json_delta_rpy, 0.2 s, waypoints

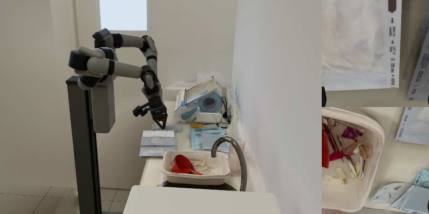R 335 -317 223, 25 7 -97, -25 97 1, 89. L 315 33 73, 26 0 -96, 1 100 0, 82. Camera 463 -1760 829, -8 94 -34, 100 9 0

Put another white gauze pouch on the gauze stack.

{"right": {"position": {"x": -0.1, "y": 0.3, "z": 0.0}}, "left": {"position": {"x": -6.9, "y": -37.1, "z": 1.9}, "rotation": {"roll": 0.1, "pitch": 0.4, "yaw": 1.0}, "grip": 0.92}}
